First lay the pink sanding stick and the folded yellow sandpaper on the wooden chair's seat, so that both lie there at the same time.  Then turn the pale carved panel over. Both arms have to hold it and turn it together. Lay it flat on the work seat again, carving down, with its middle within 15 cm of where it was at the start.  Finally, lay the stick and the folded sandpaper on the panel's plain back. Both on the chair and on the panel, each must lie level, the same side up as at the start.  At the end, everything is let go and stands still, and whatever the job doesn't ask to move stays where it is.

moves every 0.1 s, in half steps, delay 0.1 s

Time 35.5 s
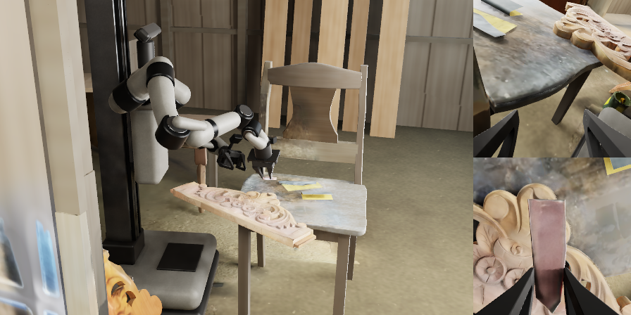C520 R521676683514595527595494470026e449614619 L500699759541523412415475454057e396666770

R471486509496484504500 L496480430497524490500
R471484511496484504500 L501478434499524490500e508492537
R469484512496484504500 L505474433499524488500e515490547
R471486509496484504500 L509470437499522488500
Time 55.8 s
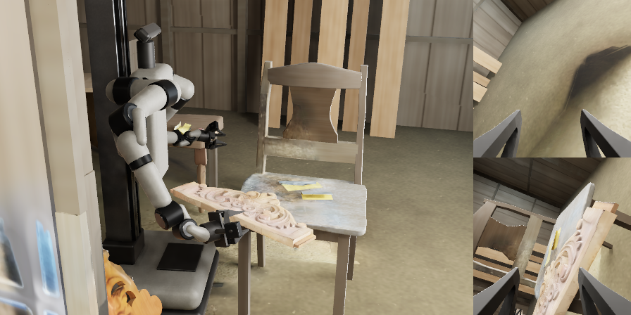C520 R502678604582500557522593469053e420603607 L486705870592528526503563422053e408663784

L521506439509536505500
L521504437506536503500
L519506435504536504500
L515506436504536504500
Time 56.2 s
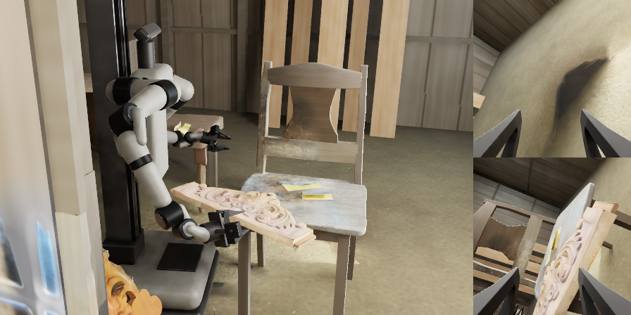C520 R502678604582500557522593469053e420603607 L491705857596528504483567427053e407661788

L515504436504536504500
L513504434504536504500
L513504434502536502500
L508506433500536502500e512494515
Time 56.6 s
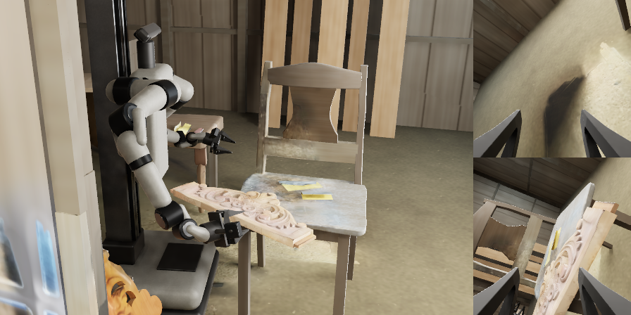C520 R502678604582500557522593469053e420603607 L494705844594529480465568436053e408659791

L508504433500536504500e514494515
L512498430500536502500
L512496430500538502500
L506500433498538504500
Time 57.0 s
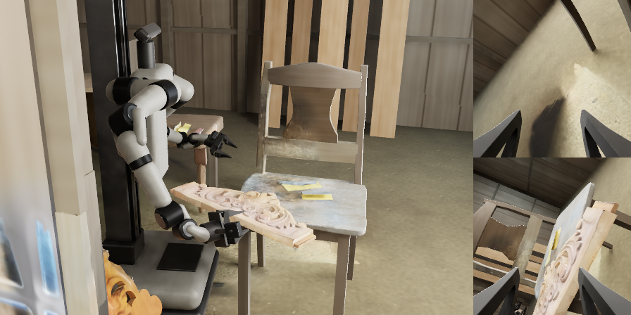C520 R502678604582500557522593469053e420603607 L496706829585531457448567447053e410657795

L505500437498536504500
L501500436499534506500
L501500434497534506500
L498498428493536509500
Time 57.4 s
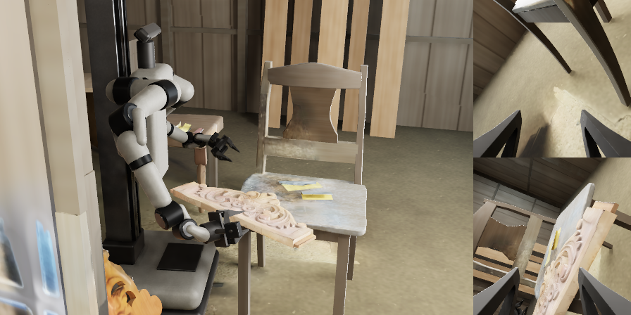C520 R502678604582500557522593469053e420603607 L496706816571532437435564460053e412654801

L492502428493536511500
L490496433491536513500
L487500435490532515500
L483500438490530517500e508482519
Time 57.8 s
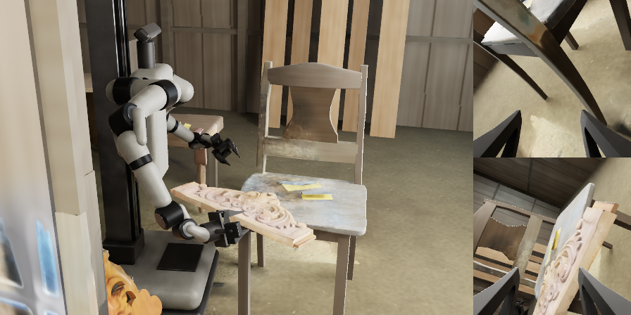C520 R502678604582500557522593469053e420603607 L495706802551532420422556473053e415649806

L481500440488528519500
L477504440485524524500
L473504443485524528500
L470502447485522532500
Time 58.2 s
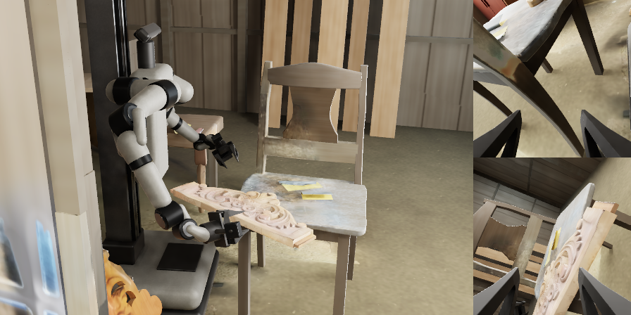C520 R502678604582500557522593469053e420603607 L491706790531529410411542483053e417645810

L468502451485518532500
L476504468490510521500
L475506473492508521500
L477504472491508525500
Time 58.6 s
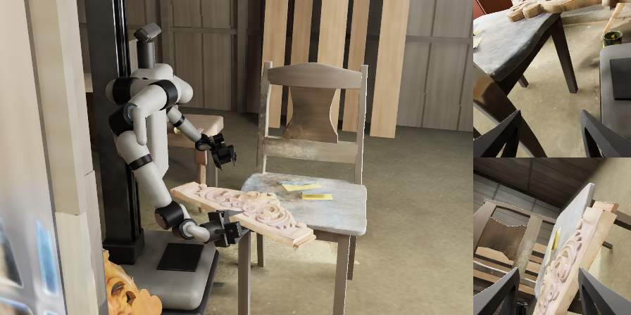C520 R502678604582500557522593469053e420603607 L487705783519526405404526488053e418641813

L474504469491510523500
L482504480494506515500
L482504484494504515500e515482512
L482504486494504515500e520478514
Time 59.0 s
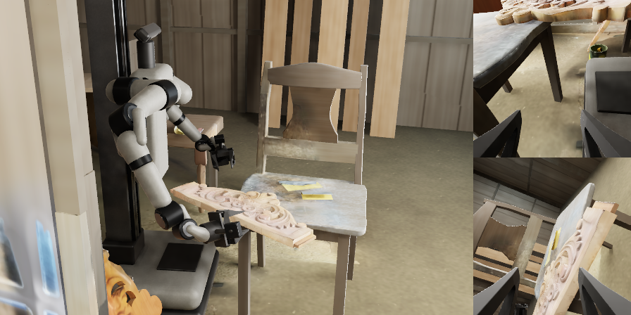C520 R502678604582500557522593469053e420603607 L483706779512523403401513491053e419639814

L488500487495504513500
L499496492497502508500
L497496490497502508500
L488502487495502511500
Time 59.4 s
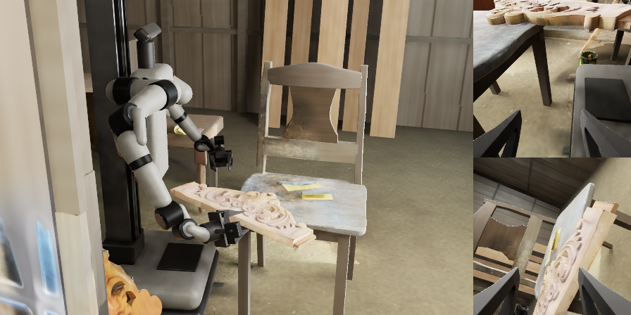C520 R502678604582500557522593469053e420603607 L482706777508521403400507493053e421636816

L490502487495502511500
L489504489497502510500e517486506
L491500493499502506500e517486506
hold
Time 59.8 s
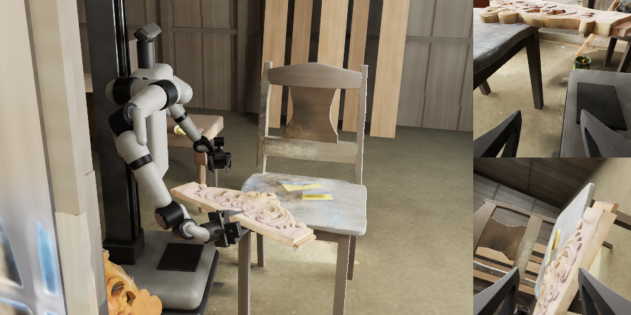C520 R502678604582500557522593469053e420603607 L479707775506520402400499494053e422635817

L508494501
L504498500
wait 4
L488502483494500515500
L477504470489498529500
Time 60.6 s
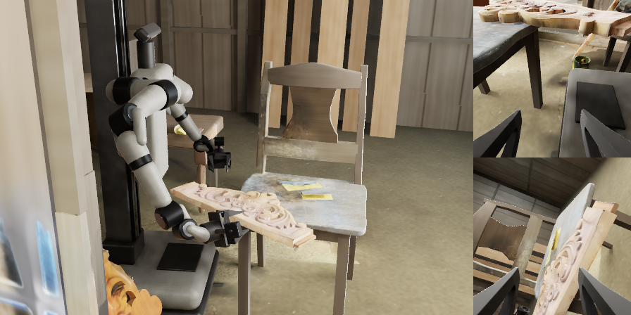C520 R502678604582500557522593469053e420603607 L480706775507519402400499493053e423633817

L461508462486498538500
L456512465487498542500
L458510465489498542500
L460506466490498539500
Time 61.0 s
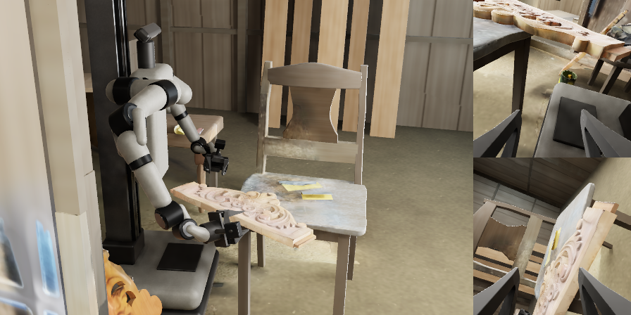C520 R502678604582500557522593469053e420603607 L474706767504510401404473493053e424630818

L462506466490496537500
L458506467488496540500
L458506467489496542500e518482502
L460504466491496541500e518482502
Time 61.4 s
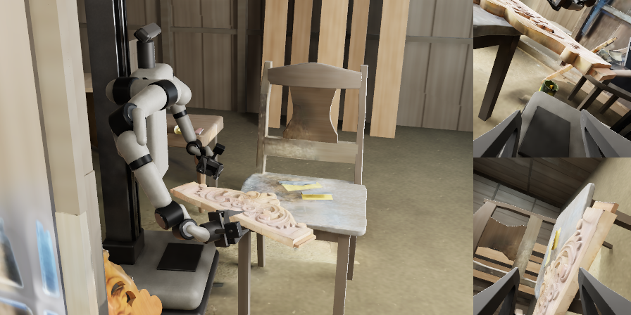C520 R502678604582500557522593469053e420603607 L466707760505503400415447494053e426627820

L472500469494494537500
L481494470494494535500
L462500466492494539500
L460502466490494539500
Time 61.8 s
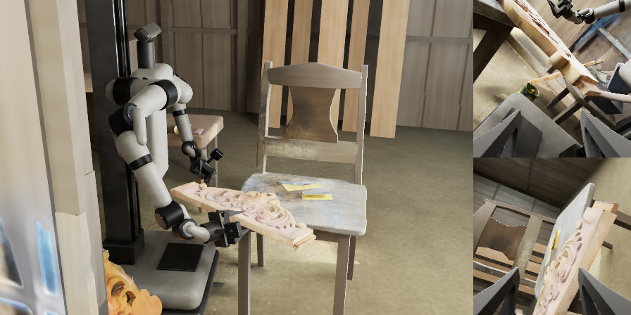C520 R502678604582500557522593469053e420603607 L462706753510500400431428494053e428624820

L462500466492492539500
L462498466493492541500
L460496464493494541500
L462496466493494541500
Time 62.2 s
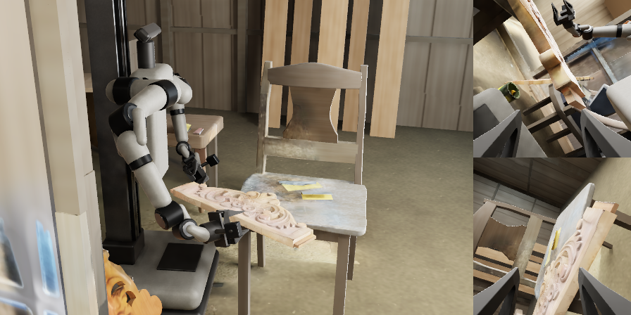C520 R502678604582500557522593469053e420603607 L456705747516497401453412495053e429623820

L462496466493494541500
L462496466494492539500
L462494466494492539500
L460494466495494541500
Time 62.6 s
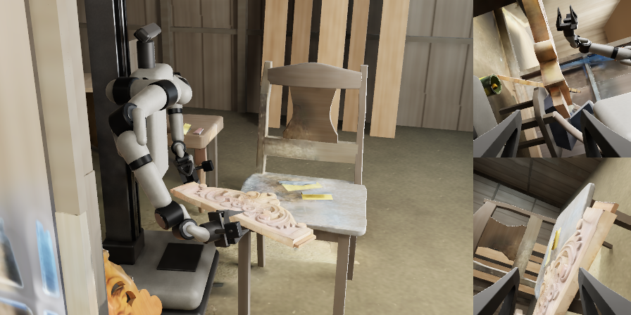C520 R502678604582500557522593469053e420603607 L450704740522497403477403498053e429622821

L471498455496496539500
L481502442498496536500
L495500442496496521500
L502498445497498508500
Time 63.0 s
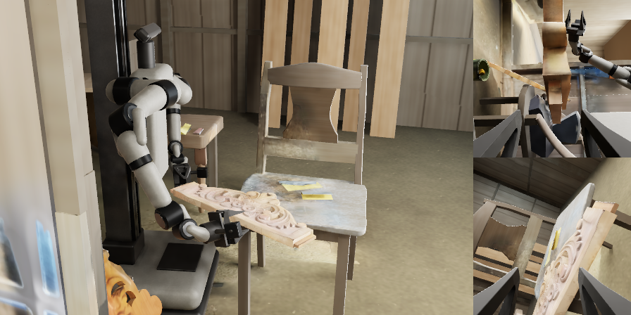C520 R502678604582500557522593469053e420603607 L447704730526501403499400499053e427623820

L505500451
L506496449
L508498449
L510498449
